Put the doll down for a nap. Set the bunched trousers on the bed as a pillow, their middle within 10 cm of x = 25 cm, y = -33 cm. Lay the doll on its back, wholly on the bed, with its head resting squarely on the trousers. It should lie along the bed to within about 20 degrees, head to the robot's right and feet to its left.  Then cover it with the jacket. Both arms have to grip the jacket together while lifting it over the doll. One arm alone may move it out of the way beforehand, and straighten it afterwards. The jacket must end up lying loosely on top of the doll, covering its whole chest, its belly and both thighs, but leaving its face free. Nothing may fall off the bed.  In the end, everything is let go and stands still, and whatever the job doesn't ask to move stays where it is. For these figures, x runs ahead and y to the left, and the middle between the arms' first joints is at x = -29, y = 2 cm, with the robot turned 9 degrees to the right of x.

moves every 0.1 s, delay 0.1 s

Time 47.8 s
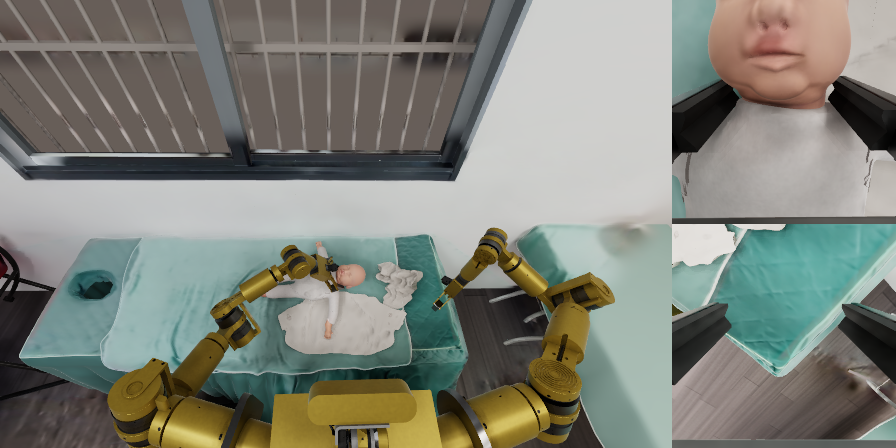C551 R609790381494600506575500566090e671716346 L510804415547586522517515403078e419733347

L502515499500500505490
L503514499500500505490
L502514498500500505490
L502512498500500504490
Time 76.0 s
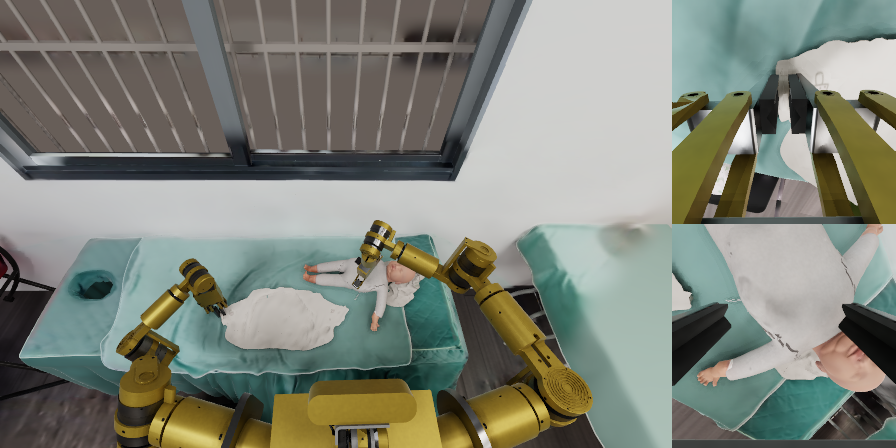C551 R535786408508594533567470568090e592699358 L383819380499600500593500537009e351742325

R483509486503514507500e493501497
R483509485503514507500e493500497
R485509485502514507500e493500497
R485509485502514507500e493500497
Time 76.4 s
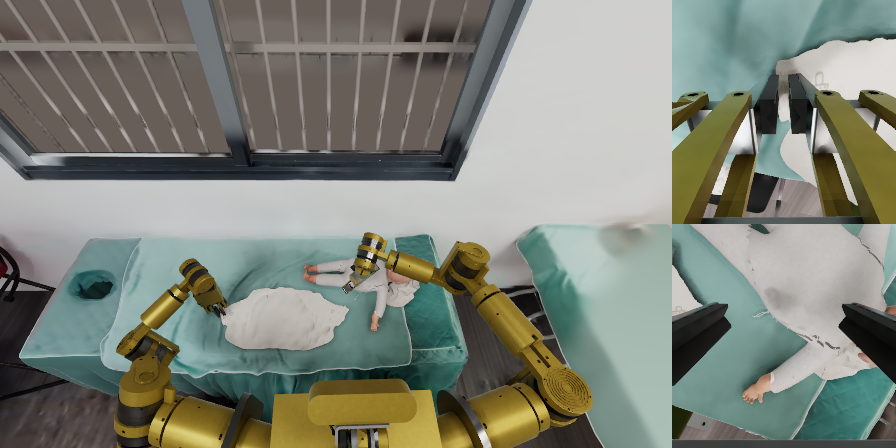C551 R527791402505593536586478546090e589699357 L383819380499600500593500537009e351742325

R487510485502514507500e493501497
R488510484502513506500e494501497
R489509485501512506500e494500497
R489509485501511506500e495500498
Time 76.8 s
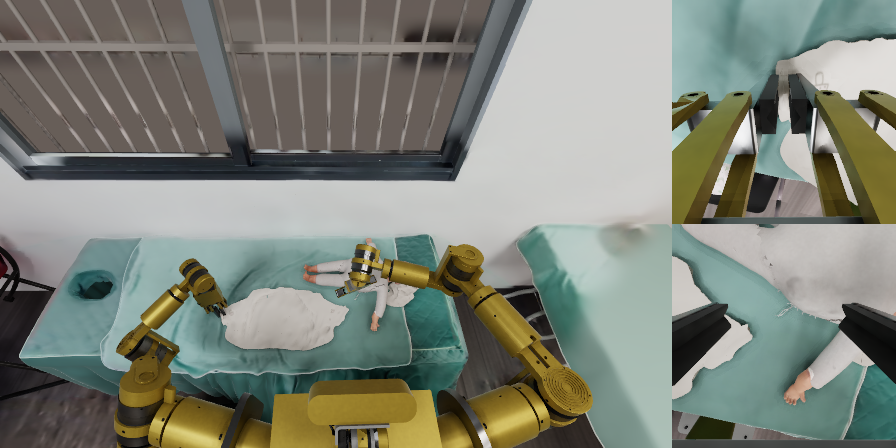C551 R523794396503593537595485529090e587699356 L383819380499600500593500537009e351742325

R492509487501511506500e495500498
R492508487500510505500e496500498
R494507488500509504500e495500498
R494507489500508504500e496500498
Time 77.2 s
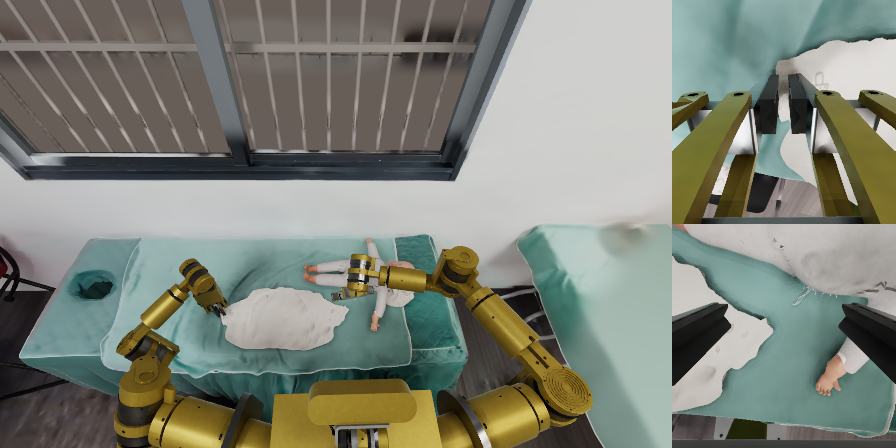C551 R520797391502593538599493512090e585699355 L383819380499600500593500537009e351742325

R495506491500507504500e497500499
R496505492500506503500e498500499
R498504494500505502500e498500499
R498503495500503502500e498499499
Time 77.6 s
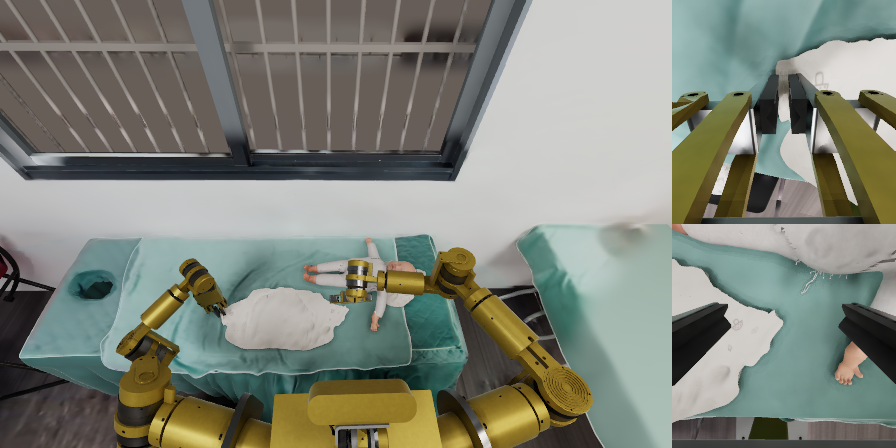C551 R518800387501593537600498502090e584699355 L383819380499600500593500537009e351742325

R499501497e499499500
Re499500499
hold
hold
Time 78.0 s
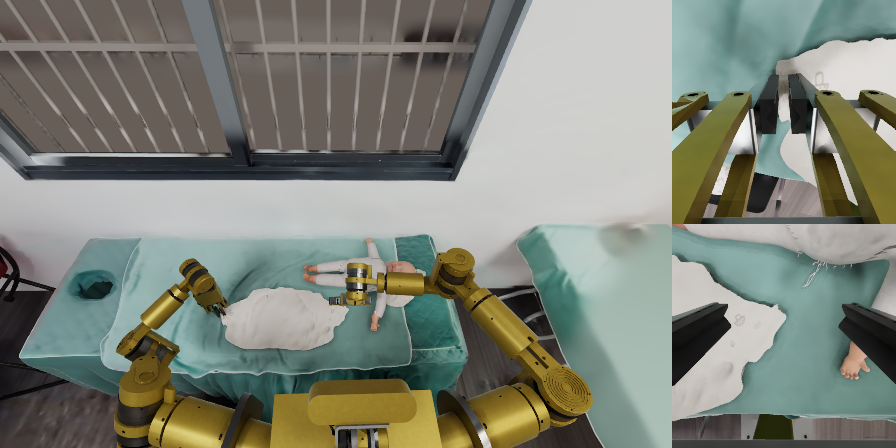C551 R518800386500593537600499502090e584700354 L383819380499600500593500537009e351742325

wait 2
R499506500500501500473
R499512499500501500473
R499515498500500500481
R498515499
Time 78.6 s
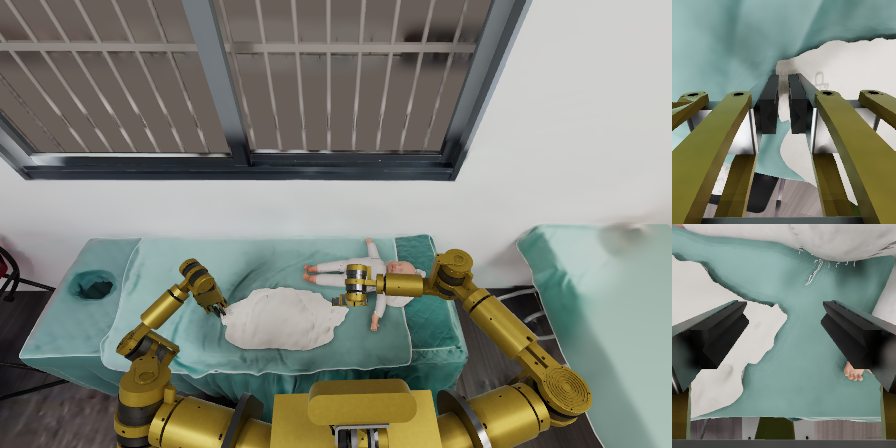C551 R517804386500593537600500501061e583701354 L383819380499600500593500537009e351742325

R499510499
R500509498500500500472
R499511499500500500472
R500513499500500499481e499516498
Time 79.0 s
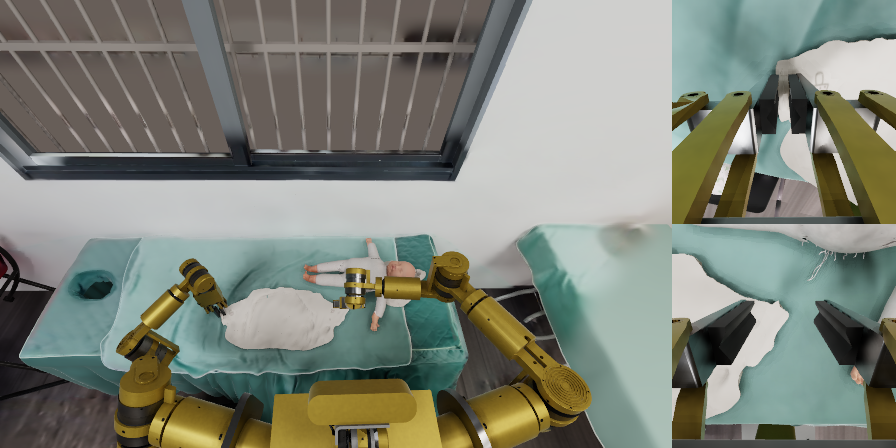C551 R517808386500593537600500501036e583705353 L383819380499600500593500537009e351742325

R500512499e500516498
R499512496
R500510499
R499508499
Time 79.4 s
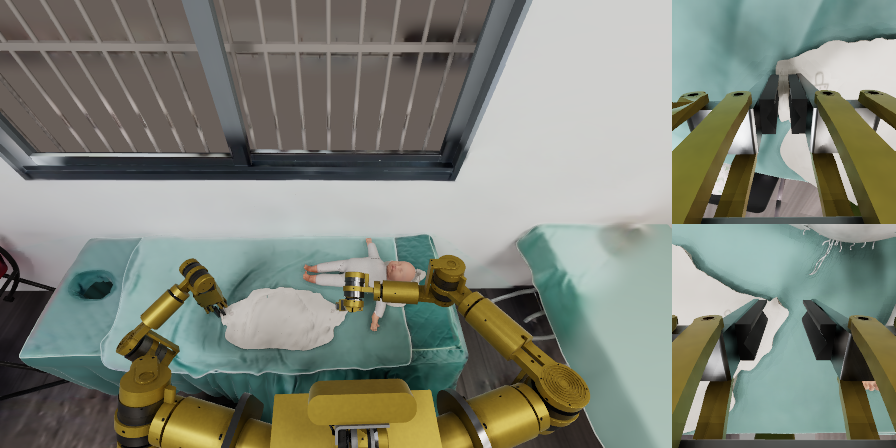C551 R517812386501593538600499501032e582709353 L383819380499600500593500537009e351742325

R499508499
R500507499
R500504500
R500504500e503509500
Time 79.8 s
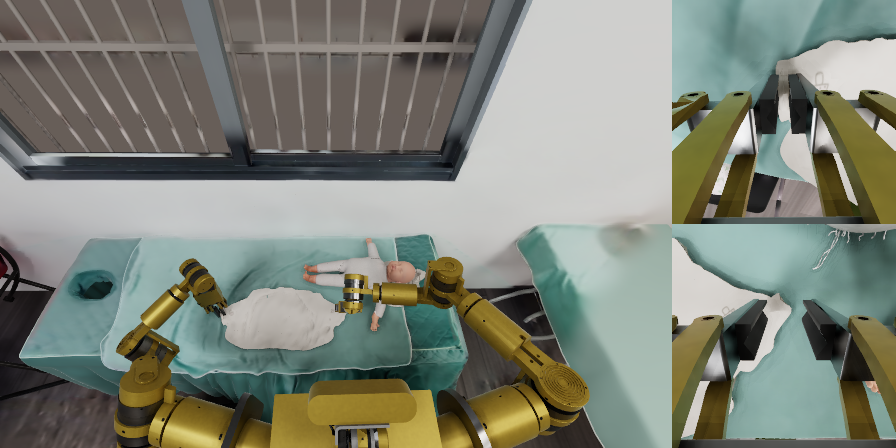C551 R517815385501593537600499501032e582711352 L383819380499600500593500537009e351742325

R500505500e503511499
R500507497
R501505499
R500504500
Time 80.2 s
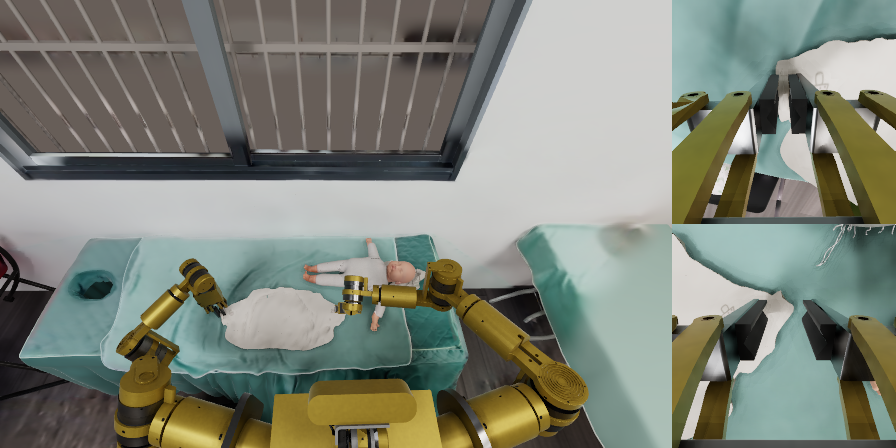C551 R516817385501593538600499501032e582713351 L383819380499600500593500537009e351742325

R500504500
R501503500
R500503500
R500503500e503508499
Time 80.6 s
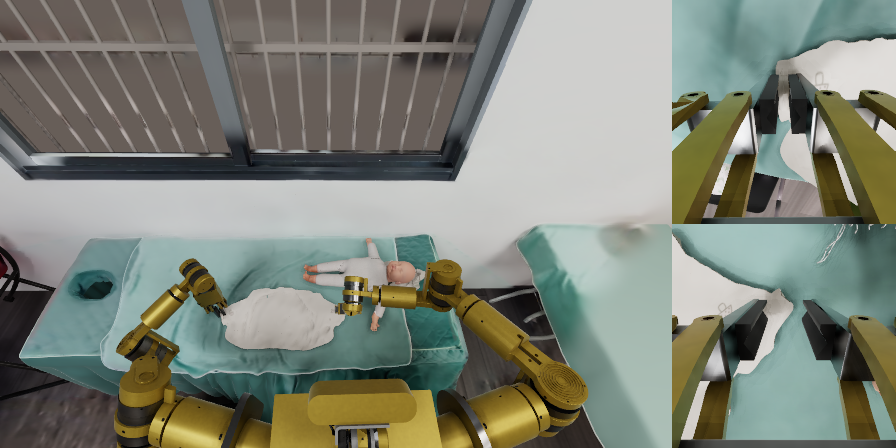C551 R516818385501593538600499501032e582715351 L383819380499600500593500537009e351742325

Re503508500
R500503498
R500502500
R500502500
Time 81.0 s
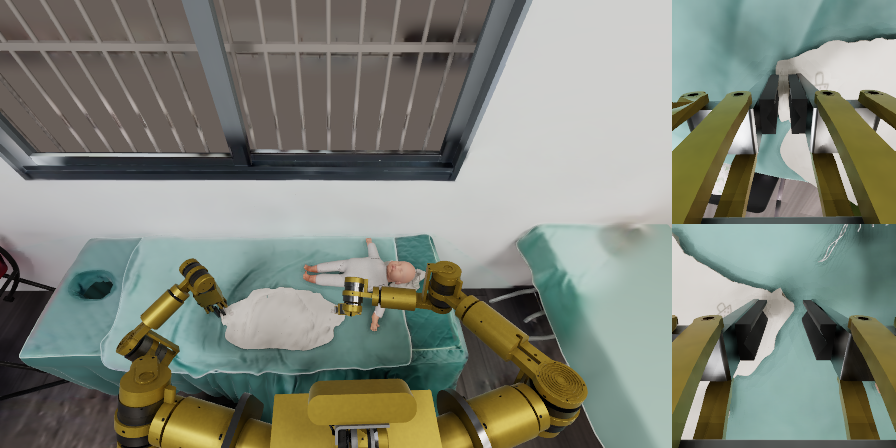C551 R516819385500593538600499501032e582716351 L383819380499600500593500537009e351742325

R500503500
R500502500
R501502500
R500502500e503507500
